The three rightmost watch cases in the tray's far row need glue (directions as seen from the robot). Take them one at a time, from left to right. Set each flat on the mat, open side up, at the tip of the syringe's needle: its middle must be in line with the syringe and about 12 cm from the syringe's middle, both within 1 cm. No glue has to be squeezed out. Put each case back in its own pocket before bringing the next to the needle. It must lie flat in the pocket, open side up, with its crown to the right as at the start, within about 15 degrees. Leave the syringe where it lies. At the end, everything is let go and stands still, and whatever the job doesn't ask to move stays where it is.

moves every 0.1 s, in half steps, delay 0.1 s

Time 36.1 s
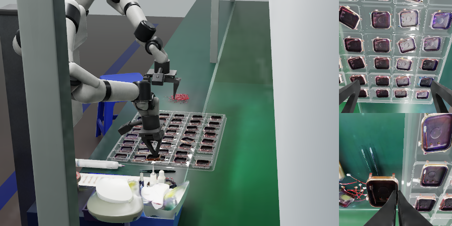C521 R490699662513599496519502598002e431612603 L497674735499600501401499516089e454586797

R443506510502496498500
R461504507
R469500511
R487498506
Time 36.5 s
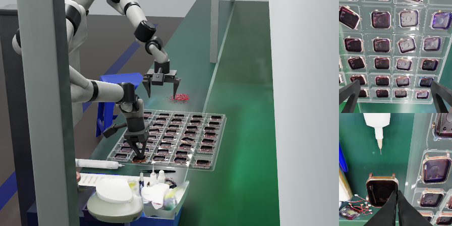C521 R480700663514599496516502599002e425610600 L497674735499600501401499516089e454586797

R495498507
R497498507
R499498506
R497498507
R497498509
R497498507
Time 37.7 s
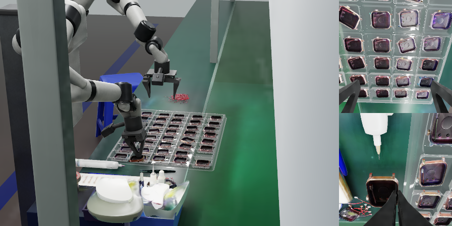C521 R479700664515599496516501599002e424611600 L497674735499600501401499516089e454586797

R496534501499500494500
R495536497499502494500
R495528497
R493522497
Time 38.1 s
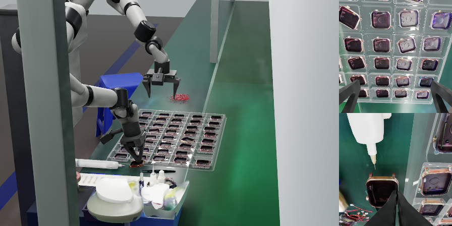C521 R478705664519598496517501599002e423613601 L497674735499600501401499516089e454586797

R490512500
R487508498e504490499
R480506499e502488500
R485502494
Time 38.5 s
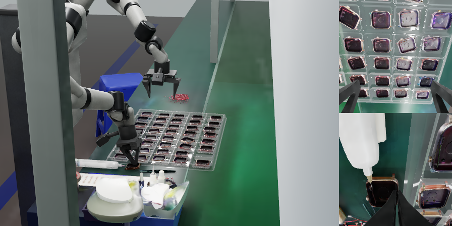C521 R474708666518598497517500599002e422614601 L497674735499600501401499516089e454586797

R488500492
R483500497
R492500499
hold
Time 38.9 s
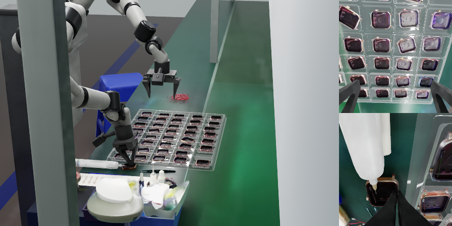C521 R472708665519598496517500599002e422612600 L497674735499600501401499516089e454586797

hold
hold
hold
R500500498500500500514
R500500498500500500510
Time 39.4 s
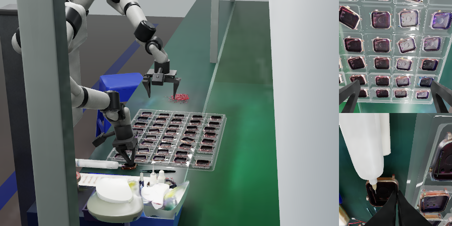C521 R472708665519598496517500599004e422612600 L497674735499600501401499516089e454586797

R500500498498500500506
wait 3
R502502500
R504504497
R504504497
R502504498
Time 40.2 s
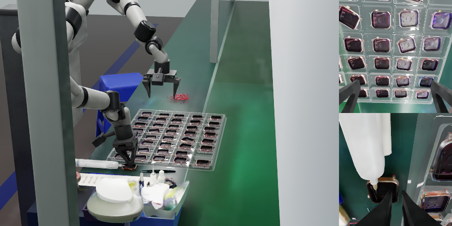C521 R472708665519598496517501599012e422612600 L497674735499600501401499516089e454586797

R502504498
R501504496
R500504498
hold
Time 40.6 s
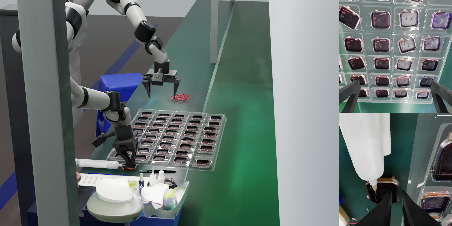C521 R472708665519598496517501599012e422613600 L497674735499600501401499516089e454586797

hold
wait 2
R500500500500500500495
R500500500500500500495
R500500500500500500495
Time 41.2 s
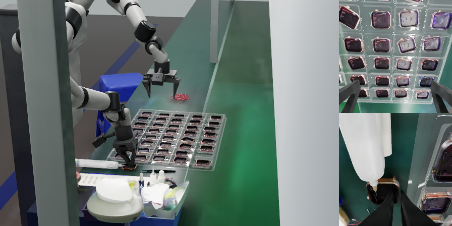C521 R472708665519598496517501599006e422613601 L497674735499600501401499516089e454586797

hold
hold
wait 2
R508498501499500494500
R516498501498498488500
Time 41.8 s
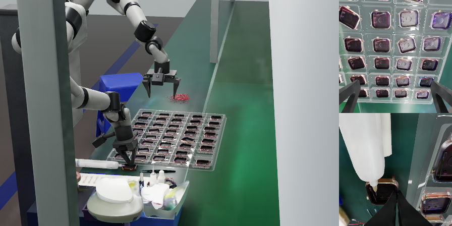C521 R472708665520598496517501599002e422613601 L497674735499600501401499516089e454586797

R529496501500500486500
R535494504500502486500
R539484501500500490500
R542472497
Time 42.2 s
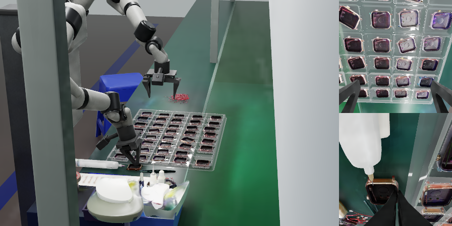C521 R477708664527596494516502599002e422613601 L497674735499600501401499516089e454586797

R546460498502502500500
R553450499500504502500
R571458512500504502500e547492514
R588468526500504502500e563510526
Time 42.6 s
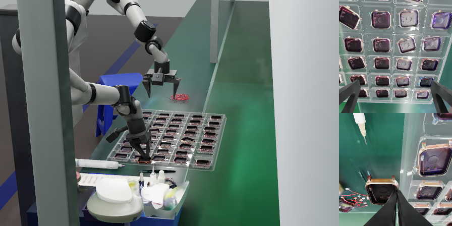C521 R486701665527596495518500598002e427613602 L497674735499600501401499516089e454586797

R604476541500506502500
R608480552503506504500
R603492557503504506500
R603494557503504504500
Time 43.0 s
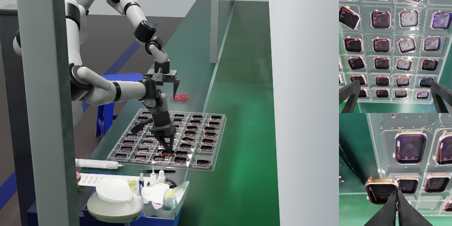C521 R507698671523597493523501597002e440618610 L497674735499600501401499516089e454586797

R601494558503504504500
R597494558503504504500
R582496551
R567498545503502504500
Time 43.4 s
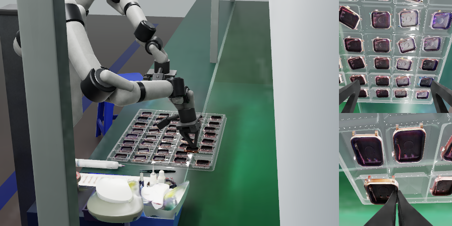C521 R526699680520598493527501596002e454624624 L497674735499600501401499516089e454586797

R546508531
R532512519
R514514512
R507514503
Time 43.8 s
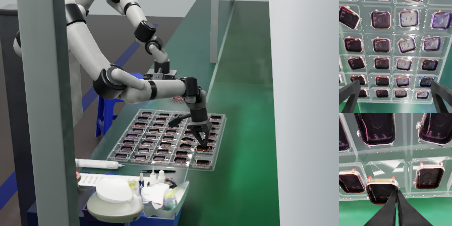C521 R534701685518598493528501596002e460625633 L497674735499600501401499516089e454586797

R504506501
R501502504
hold
hold
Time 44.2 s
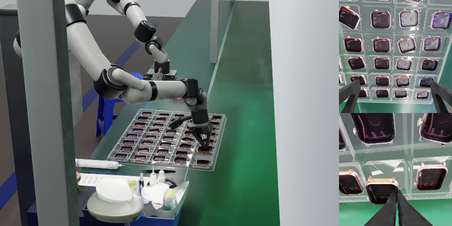C521 R535702685518598493528501596002e461626634 L497674735499600501401499516089e454586797

R502508502500502500500
R502516502500504500500
R500522502
R500524502
R502518500
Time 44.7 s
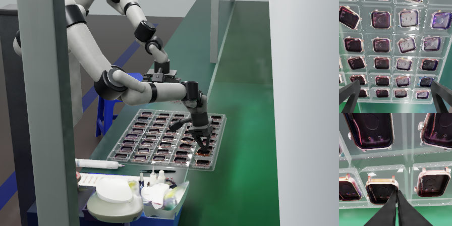C521 R535706685517598493529502596002e461627635 L497674735499600501401499516089e454586797

R502514502
R504506501
hold
hold
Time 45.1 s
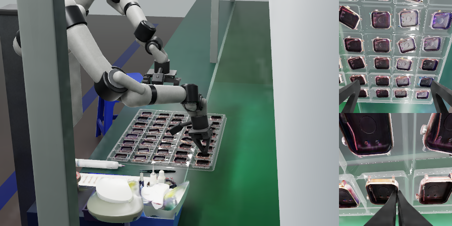C521 R535708685517598493529502596002e461628636 L497674735499600501401499516089e454586797

hold
hold
hold
hold
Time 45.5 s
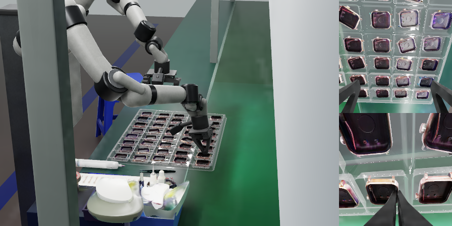C521 R535708685518598493529501596002e461628636 L497674735499600501401499516089e454586797

R500500500500500500508
R500500500500500500508
R500500500500500500506
hold
hold
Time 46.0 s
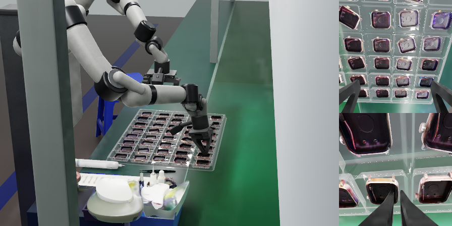C521 R535708685518598493529501596008e461628636 L497674735499600501401499516089e454586797

hold
R500488498
R500476498
R499462496502498502500
R499458492501496506500
R496462466502490514500
R493472448503486518500
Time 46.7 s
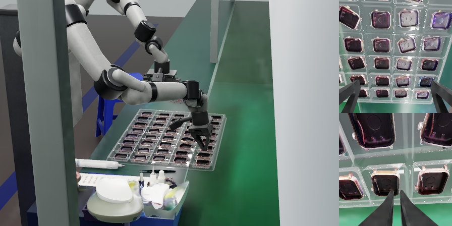C521 R534703684515599496527500596008e461625634 L497674735499600501401499516089e454586797

R492490432503488518500
R490500441503490516500
R492508467504492513500
R497510484504492510500
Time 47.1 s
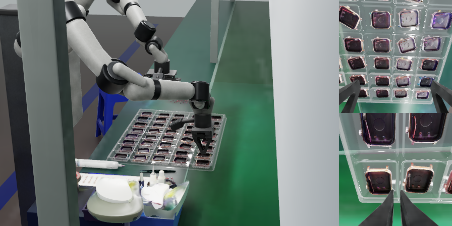C521 R532702672503600498521502598008e463621633 L497674735499600501401499516089e454586797

R498510502503494504500
R501510508
R501506504
hold
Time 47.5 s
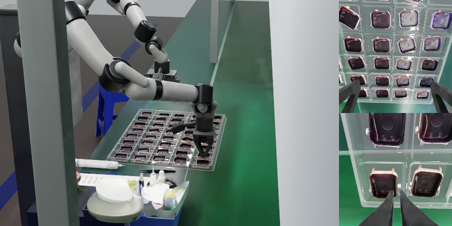C521 R532704671501600499518501598008e464621636 L497674735499600501401499516089e454586797

hold
hold
hold
R498502500
R498504500
